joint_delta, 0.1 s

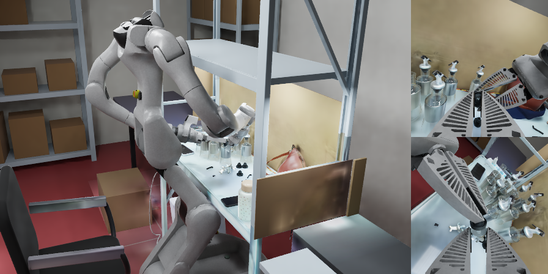R joints -62 -33 -55 -97 -24 1 49, 421 123 149, 11 68 -72, 77 41 50, 33. L joints 132 12 11 -106 -18 -19 -1, 388 142 181, 95 -19 -24, -13 -96 26, 14. Camera -409 -1583 893, 35 87 -34, 93 -38 0

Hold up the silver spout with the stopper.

R501499499501499501500467 L497499500504499500500486
